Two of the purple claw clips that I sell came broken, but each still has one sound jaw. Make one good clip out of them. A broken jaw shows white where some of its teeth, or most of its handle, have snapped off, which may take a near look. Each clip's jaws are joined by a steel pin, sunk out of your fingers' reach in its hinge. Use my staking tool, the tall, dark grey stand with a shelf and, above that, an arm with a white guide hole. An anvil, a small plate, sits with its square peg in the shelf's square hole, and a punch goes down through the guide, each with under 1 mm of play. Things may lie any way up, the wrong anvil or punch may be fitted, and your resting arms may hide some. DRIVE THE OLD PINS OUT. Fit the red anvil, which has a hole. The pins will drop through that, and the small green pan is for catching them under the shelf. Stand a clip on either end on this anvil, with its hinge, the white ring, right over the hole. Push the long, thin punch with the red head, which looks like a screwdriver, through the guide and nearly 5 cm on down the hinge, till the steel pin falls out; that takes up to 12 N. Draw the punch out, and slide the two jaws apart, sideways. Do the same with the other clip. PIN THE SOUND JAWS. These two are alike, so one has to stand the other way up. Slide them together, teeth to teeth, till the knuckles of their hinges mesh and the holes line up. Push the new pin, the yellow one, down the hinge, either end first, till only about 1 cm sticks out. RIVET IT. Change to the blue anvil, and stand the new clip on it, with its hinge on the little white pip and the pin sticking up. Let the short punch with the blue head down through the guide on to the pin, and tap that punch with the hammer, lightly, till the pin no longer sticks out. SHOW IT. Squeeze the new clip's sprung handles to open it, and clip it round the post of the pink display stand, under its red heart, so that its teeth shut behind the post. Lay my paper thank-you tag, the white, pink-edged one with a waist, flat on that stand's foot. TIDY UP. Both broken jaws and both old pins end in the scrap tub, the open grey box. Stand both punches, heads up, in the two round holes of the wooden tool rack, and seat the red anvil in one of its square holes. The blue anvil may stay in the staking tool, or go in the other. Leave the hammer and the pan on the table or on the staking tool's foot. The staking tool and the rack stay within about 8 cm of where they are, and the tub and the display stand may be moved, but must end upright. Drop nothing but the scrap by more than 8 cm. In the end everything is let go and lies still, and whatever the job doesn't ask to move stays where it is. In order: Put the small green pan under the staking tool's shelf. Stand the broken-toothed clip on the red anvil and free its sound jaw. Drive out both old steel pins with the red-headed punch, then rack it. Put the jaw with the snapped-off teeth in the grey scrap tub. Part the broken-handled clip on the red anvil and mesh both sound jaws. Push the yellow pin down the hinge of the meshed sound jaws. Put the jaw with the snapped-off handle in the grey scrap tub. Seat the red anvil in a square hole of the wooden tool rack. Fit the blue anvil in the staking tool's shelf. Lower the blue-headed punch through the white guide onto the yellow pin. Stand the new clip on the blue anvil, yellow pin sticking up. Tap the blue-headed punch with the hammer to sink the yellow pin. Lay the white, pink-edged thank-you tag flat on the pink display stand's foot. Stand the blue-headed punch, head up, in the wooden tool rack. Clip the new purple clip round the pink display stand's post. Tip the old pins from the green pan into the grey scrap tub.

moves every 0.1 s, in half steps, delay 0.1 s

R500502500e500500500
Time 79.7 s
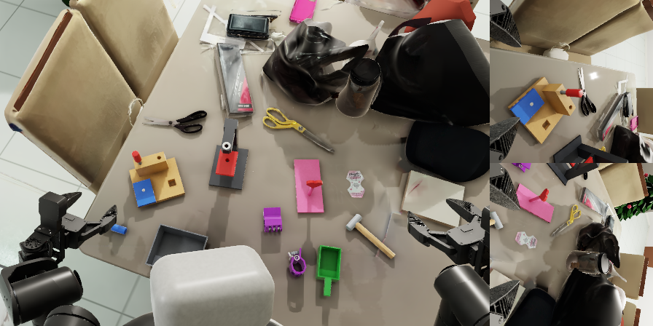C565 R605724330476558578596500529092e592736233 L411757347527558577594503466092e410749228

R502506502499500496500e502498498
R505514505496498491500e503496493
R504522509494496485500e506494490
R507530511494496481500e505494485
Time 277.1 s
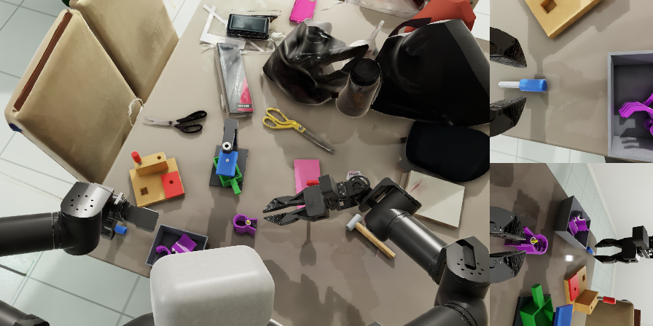C565 R517773338410542491490500600014e605704276 L415786334487599505471501404040e366682288

L499522496
L502510498498502500460
L502504498500502500460
L502502498500500500471
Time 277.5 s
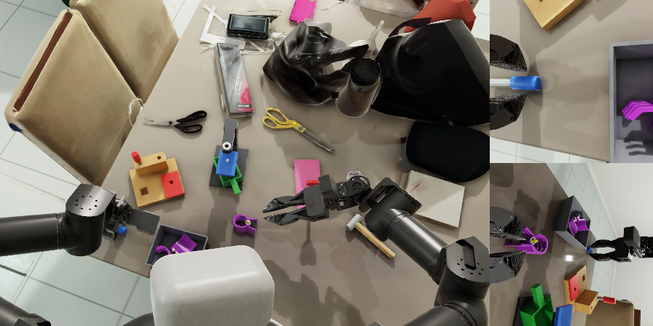C565 R517773338410542491490500600014e605704276 L414790334487599504471500404018e367684289

L502500498500500500482
L502500498500500500482
L502500500500500500482
L500454500
L500408500
L525396521501500485490
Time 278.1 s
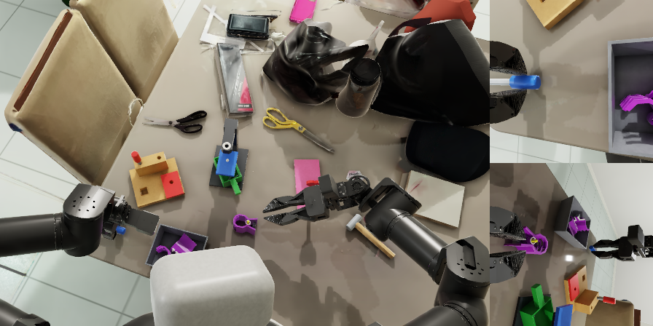C565 R517773338410542491490500600014e605704276 L414784332487599503471499404018e366682288

L548408530496498474490
L557414544497496468490
L563420551498496464490
L565424551496496464490
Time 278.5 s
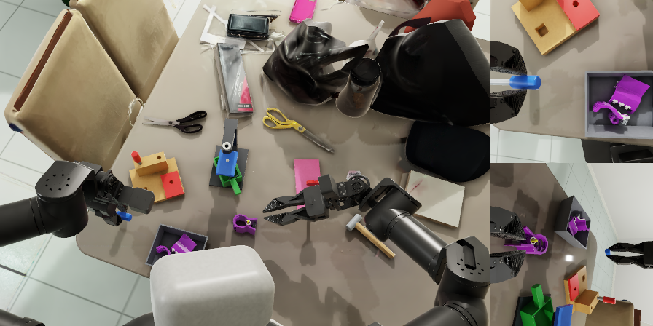C565 R517773338410542491490500600014e605704276 L426765338509600497472500404018e364677284

L565426551496496464490
L537454535499498480490
L506484517
hold
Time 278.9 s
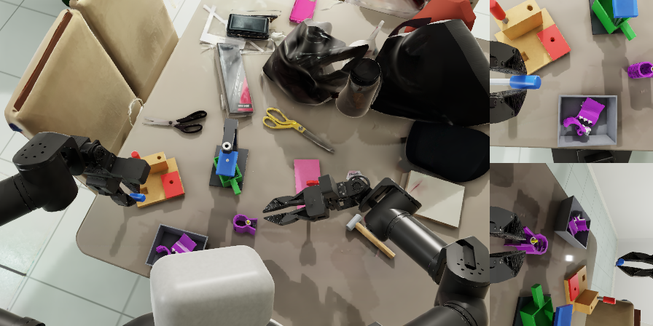C565 R517773338410542491490500600014e605704276 L434756344525597496474502403018e364676285

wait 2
L505498503e503500503
L515492513499502496490e507502513
L533486527500504492490e514504526
L550480540499504488490e523510538
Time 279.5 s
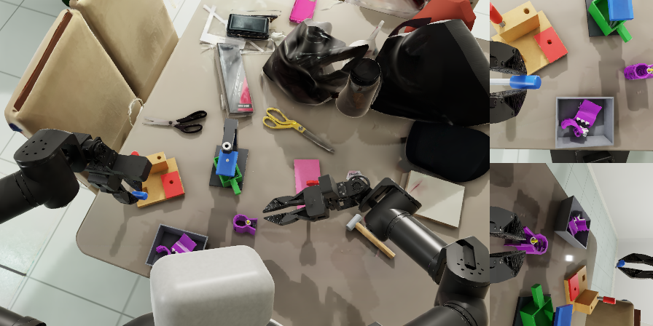C565 R517773338410542491490500600014e605704276 L438754347527596495472503404018e366676288

L570474547498506484490e532518548
L590468551499508478490e539526553
L610460551497508470490e545536555
L622454548494506464490e551548554
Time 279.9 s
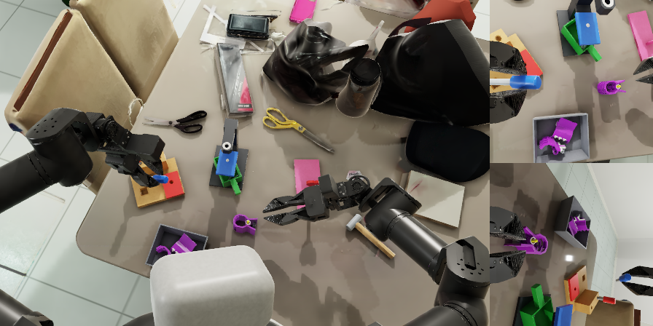C565 R517773338410542491490500600014e605704276 L453748355539592492468506405018e372680296

L627448545490506457490e557558551
L626444539488504449490e559568542
L613442538486498446490e559576532
L599444537481496445490e561582523
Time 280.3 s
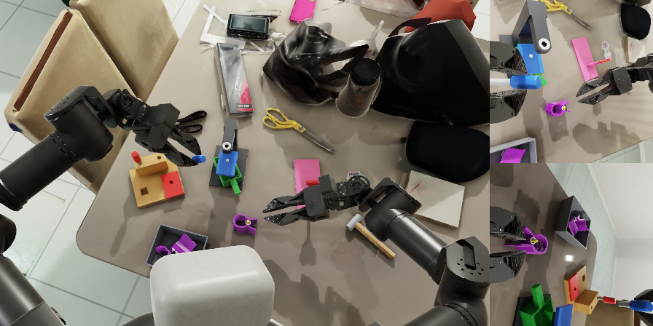C565 R517773338410542491490500600014e605704276 L478737364566573484467509406018e384692305

L578448537479492445490e560582513
L556456538477488446490e554580502
L533466538478488448490e548574493
L516480535480486455490e542566488
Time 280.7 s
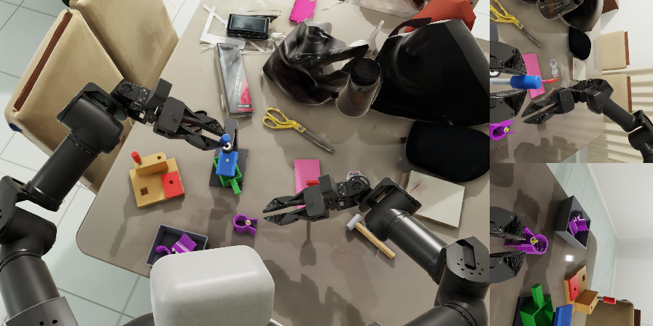C565 R517773338410542491490500600014e605704276 L494726372592535480477506403018e396709307

L503490530481486463490e534556486
L497496523486490473490e524540488
L495500515492494483490e515524493
L499500506496498493490e505510497
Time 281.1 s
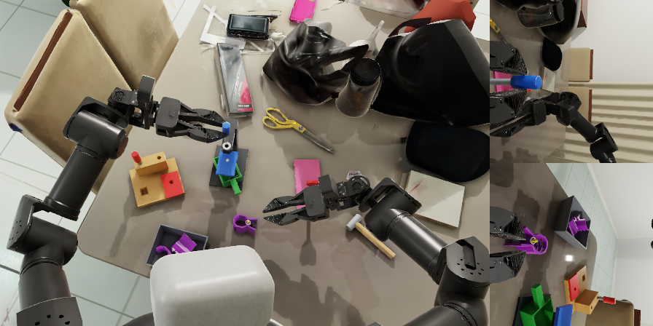C565 R517773338410542491490500600014e605704276 L494725376598516484484500401018e401718305

hold
hold
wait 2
R498512498
R494524499500504500500
